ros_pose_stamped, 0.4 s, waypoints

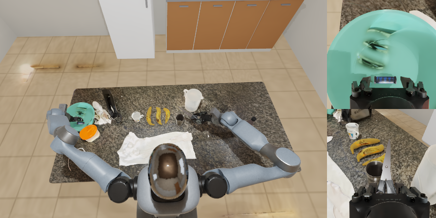R 494 -222 152, 44 60 -67, 84 -53 7, 40. L 553 681 53, 34 -1 -94, -3 -100 0, 68. Camera -91 16 1280, 51 -2 -86, -4 -100 -1
right_pose: {position: {x: 0.4935, y: -0.2220, z: 0.1518}, orientation: {x: -0.792, y: -0.454, z: -0.372, w: 0.168}}
right_gripper: {position: 0.0401}
left_pose: {position: {x: 0.5529, y: 0.6811, z: 0.0531}, orientation: {x: 0.985, y: -0.015, z: 0.172, w: 0.005}}
left_gripper: {position: 0.0680}

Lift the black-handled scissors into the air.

right_pose: {position: {x: 0.5001, y: -0.0721, z: 0.1718}, orientation: {x: -0.809, y: -0.449, z: -0.337, w: 0.175}}
right_gripper: {position: 0.0000}
left_pose: {position: {x: 0.5531, y: 0.6814, z: 0.0529}, orientation: {x: 0.985, y: -0.013, z: 0.174, w: 0.004}}
left_gripper: {position: 0.0697}
